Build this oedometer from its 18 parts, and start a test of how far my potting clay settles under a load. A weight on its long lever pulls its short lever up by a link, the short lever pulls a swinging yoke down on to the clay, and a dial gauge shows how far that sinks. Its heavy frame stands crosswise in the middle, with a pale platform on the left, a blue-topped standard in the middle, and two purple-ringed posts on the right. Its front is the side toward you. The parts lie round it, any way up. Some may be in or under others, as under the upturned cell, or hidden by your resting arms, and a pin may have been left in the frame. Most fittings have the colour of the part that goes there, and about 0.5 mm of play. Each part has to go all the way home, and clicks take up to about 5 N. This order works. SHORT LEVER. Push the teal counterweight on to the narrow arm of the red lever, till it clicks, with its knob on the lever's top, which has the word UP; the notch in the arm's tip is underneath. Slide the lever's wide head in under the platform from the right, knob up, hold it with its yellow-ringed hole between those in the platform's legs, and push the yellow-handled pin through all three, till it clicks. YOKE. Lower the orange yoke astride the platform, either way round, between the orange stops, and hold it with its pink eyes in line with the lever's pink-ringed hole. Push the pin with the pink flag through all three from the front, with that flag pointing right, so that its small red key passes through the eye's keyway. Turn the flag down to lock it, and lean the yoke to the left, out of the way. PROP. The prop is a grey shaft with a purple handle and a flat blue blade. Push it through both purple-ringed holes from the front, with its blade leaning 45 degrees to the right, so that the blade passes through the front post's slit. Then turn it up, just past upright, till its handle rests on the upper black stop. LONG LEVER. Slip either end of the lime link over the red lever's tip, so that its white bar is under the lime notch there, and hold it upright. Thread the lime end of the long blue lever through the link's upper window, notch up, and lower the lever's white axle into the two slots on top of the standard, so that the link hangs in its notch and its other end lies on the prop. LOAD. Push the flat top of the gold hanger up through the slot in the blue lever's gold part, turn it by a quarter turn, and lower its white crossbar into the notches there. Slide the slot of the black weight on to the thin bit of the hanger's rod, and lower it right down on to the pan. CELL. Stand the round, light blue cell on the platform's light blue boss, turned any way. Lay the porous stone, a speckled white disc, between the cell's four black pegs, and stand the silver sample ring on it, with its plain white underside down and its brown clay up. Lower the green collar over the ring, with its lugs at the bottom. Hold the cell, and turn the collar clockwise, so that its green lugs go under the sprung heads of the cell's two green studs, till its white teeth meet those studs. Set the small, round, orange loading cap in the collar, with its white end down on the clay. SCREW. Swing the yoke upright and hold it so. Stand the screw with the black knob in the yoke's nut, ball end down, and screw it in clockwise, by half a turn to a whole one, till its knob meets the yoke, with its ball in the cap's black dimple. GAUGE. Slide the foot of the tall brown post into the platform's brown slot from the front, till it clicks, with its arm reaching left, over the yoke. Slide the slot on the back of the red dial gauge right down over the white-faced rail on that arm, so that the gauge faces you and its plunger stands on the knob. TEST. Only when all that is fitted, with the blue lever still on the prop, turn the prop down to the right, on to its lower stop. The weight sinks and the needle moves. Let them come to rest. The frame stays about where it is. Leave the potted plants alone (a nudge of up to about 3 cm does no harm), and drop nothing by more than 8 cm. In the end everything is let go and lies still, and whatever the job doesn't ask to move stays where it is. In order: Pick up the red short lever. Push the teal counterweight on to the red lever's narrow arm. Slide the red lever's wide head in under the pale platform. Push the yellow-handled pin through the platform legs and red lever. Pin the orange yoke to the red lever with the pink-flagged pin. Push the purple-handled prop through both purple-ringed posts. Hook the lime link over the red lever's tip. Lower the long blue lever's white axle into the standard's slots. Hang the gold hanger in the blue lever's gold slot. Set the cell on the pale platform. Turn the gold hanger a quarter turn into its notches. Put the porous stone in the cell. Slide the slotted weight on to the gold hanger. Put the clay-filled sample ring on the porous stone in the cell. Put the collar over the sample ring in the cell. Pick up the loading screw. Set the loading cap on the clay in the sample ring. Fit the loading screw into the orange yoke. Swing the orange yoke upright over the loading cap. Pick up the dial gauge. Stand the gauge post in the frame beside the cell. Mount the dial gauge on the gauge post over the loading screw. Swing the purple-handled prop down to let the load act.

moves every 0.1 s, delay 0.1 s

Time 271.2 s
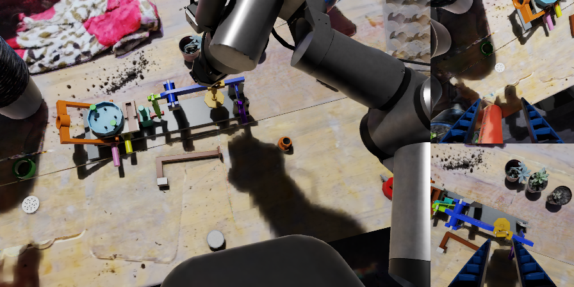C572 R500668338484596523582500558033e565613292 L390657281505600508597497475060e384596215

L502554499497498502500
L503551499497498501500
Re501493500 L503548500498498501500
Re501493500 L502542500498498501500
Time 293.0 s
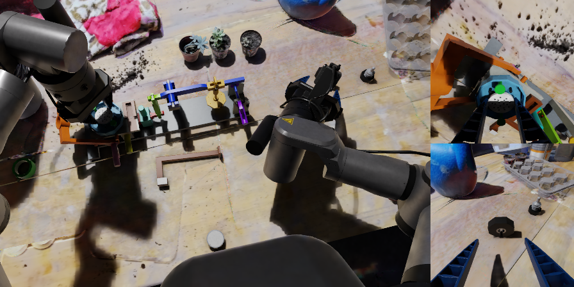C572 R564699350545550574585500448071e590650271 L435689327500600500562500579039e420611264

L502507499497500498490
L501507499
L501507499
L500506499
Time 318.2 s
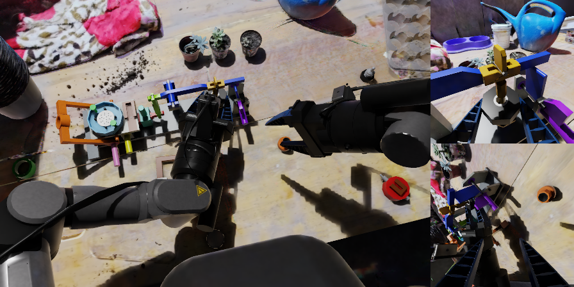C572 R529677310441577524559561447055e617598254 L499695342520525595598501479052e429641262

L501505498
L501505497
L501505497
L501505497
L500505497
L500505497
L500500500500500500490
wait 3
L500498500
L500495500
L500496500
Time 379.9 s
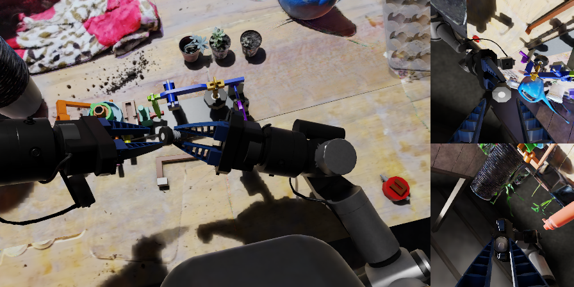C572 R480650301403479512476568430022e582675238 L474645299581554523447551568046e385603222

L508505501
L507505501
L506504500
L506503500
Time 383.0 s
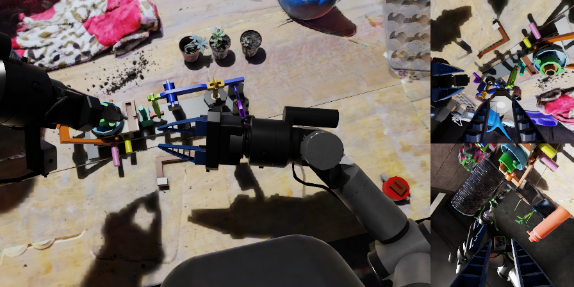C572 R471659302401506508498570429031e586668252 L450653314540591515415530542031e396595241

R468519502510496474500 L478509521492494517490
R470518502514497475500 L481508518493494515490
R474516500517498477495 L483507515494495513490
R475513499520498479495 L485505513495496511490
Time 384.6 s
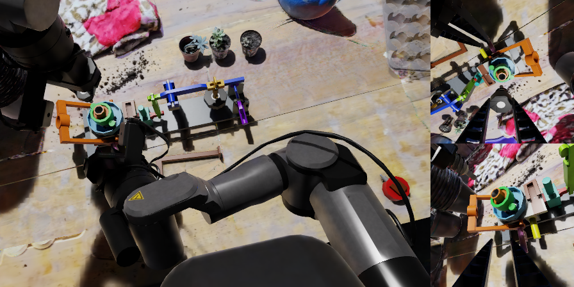C572 R439683304451560564584553515027e536644281 L435659326502600499403502525031e421593261

R493502501520485485500
R493501501518483485500
R494499501518482485500
R496498503518483486500
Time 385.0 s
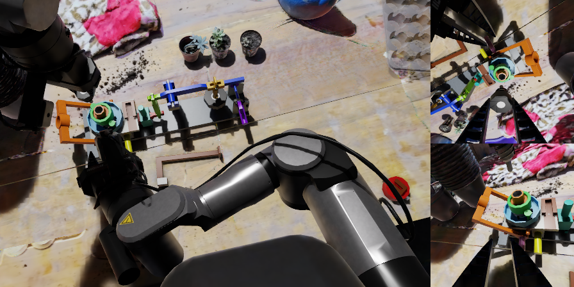C572 R436684304448552568585526546027e532639282 L435658326502600499403502525031e421592261

R496499502517483486500
R495499501517482486500
R495498502518482486500 Le502494499
R496498502518482486500 Le502494499
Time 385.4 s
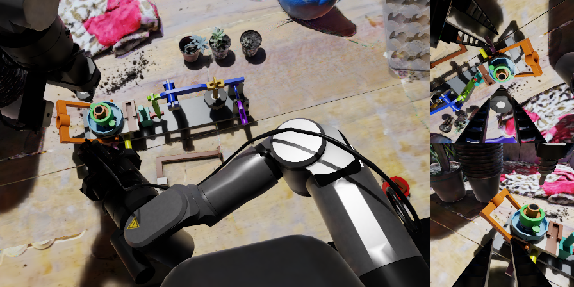C572 R435684305440546566572495569027e532633285 L435659326502600499403502525031e421592261

R496499501517482486500
R496499501517482485500
R495499502517482486500
R495498502517483487500
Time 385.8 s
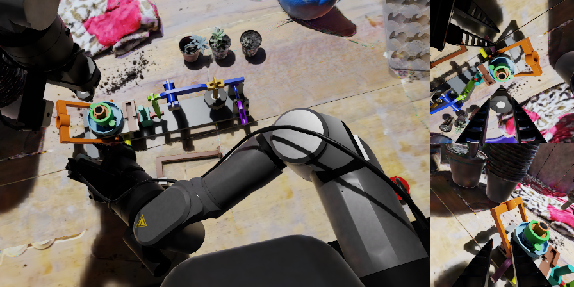C572 R433684305433543560548463580027e532626287 L435658326502600499403502526031e421591261

R491503508512489491500
R485507514506494495500e496507497
R482509515503498497500e495516495
R482511515
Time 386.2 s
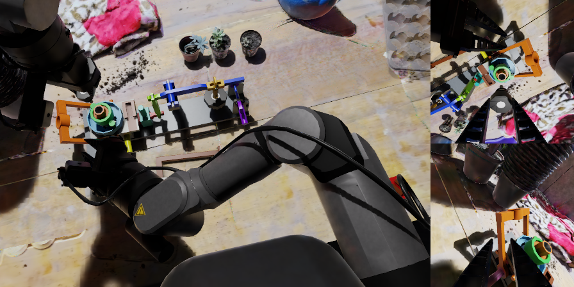C572 R428686308429543556530446579027e531623287 L435659326502600499403502525031e421591261

R485509510
R489507509
R492504505
R496503503e502510498
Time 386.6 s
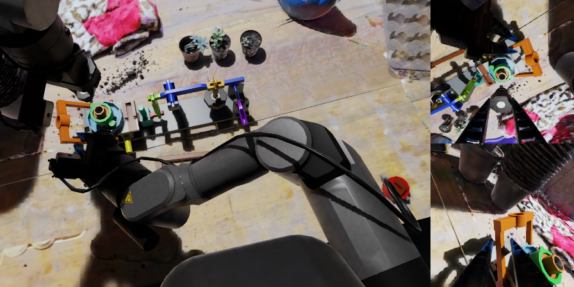C572 R423689313430543557531446579027e528627285 L435658326502600499403502525031e421591261

R498501500500499500482e504510499
R499501500499500501482
R500500501499500501489
R500500501499500501495
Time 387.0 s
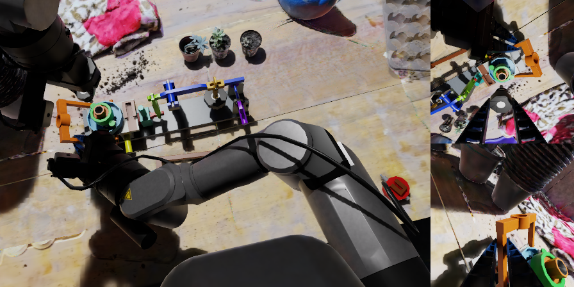C572 R422690313429543556530446579014e529630284 L435658326502600499403502525031e421591261

R501499501499501502495
R502497501499501504495
R506494501497501509490
R509491502495501514490
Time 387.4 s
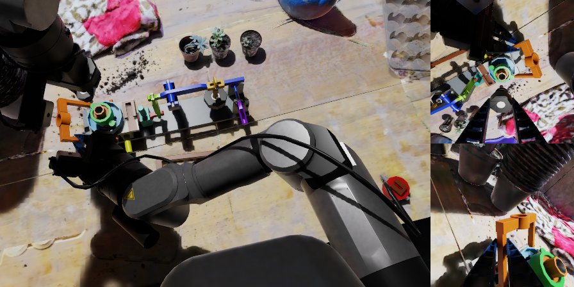C572 R422689313427540556533449579014e531631285 L435658326502600499403502525031e421591261

R512491502494502517490
R513492502494502517490
R514493502493502518490
R515493503493502518490e531531491
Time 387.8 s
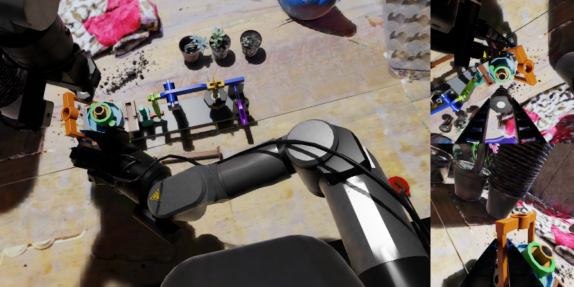C572 R427685314421526555545465582014e541639285 L435658326502600499403502525031e421591261

R516495503493501518490e530531488
R517495504493501518490
R515497503494501516490
R514498503495501514490
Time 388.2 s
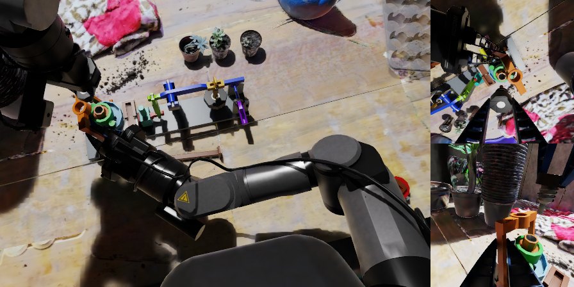C572 R432682315416510554552486584014e552650281 L435658326502600499403502525031e421591261

R512499503495501512490 Le502495499
R511499503495501511490 Le502495499
R507500502498500506490
R503500501
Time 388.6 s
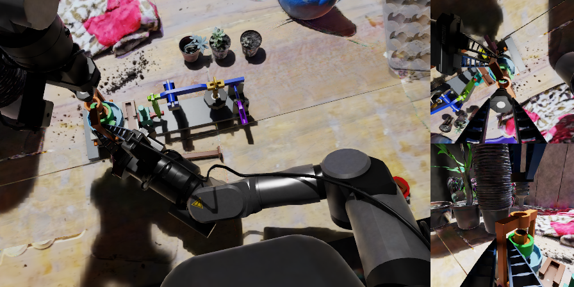C572 R436681316416500554554500584014e557656277 L435658326502600499403502526031e422590261

hold
hold
hold
hold
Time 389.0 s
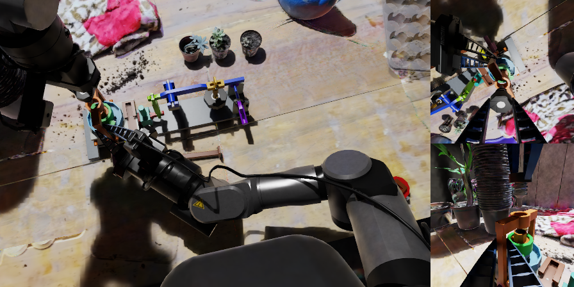C572 R437681316416500554554500584014e557656277 L435659326502600499403502525031e422590261

hold
L500506501
L500513501
L499517500500500501490
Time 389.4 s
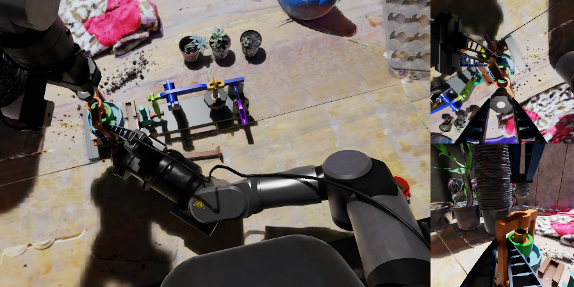C572 R437681316416500554554500584014e558656277 L435660327502600500403502526031e422590261

L498515500
L497511500
L497509500
L498508500
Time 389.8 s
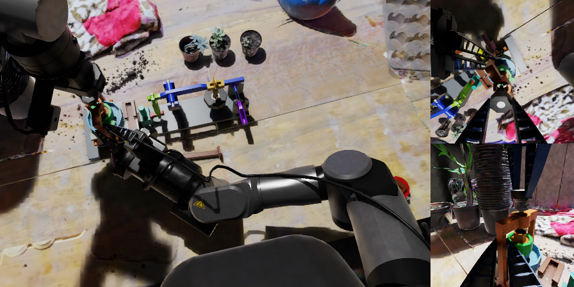C572 R437681316416500554554500584014e558656277 L435665327501600500403501526031e421592261

L498506500
L498504500
L498503499
L498503499
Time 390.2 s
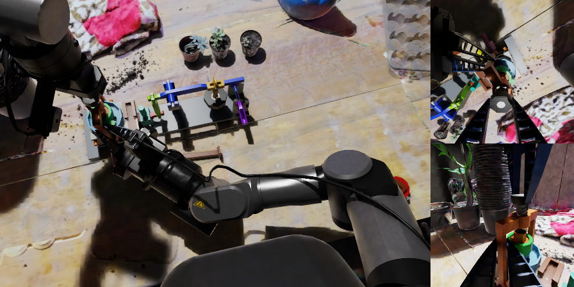C572 R437681316416500554554500584014e558656277 L435666327501600500403501526031e421593261

L498503498
L498502499
L499502499
L499503500
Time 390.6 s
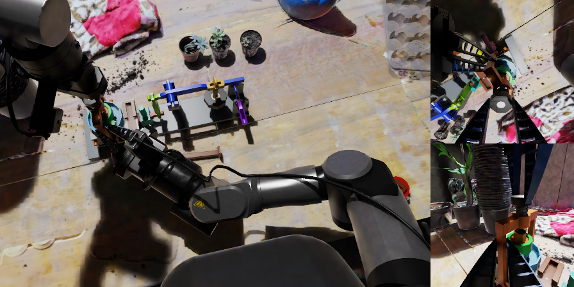C572 R437681316416500554554500584014e558656277 L436667327501600500403501526031e421593261

L498503501
L497504501
L497503500
L497503499
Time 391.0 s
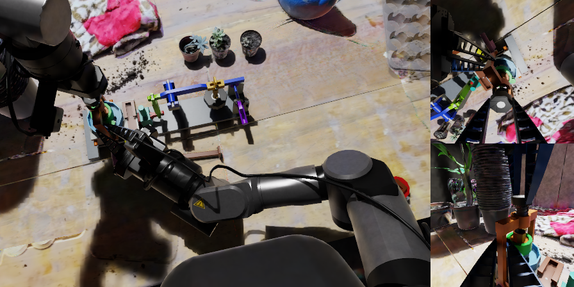C572 R437681316416500554554500584014e558656277 L435667327501600500403501526031e421593261

L498502499
L499502499
L499502500
hold
hold
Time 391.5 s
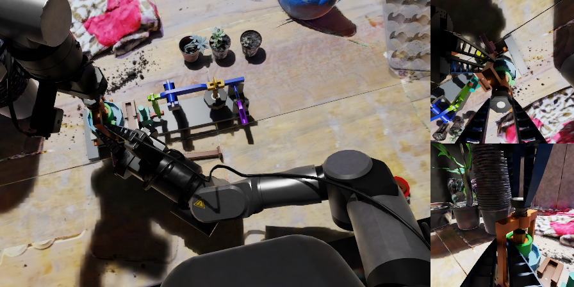C572 R437681316416500554554500584014e558656277 L435667327501600500403501526031e421593261

L499501499
L500502499
L500503499
L500503499
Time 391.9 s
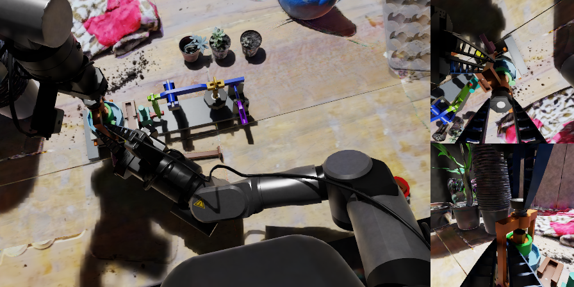C572 R437681316416500554554500584014e558656277 L435668327501600500403501526031e421593261

L500503499
L499504499
L500504499
L500504499
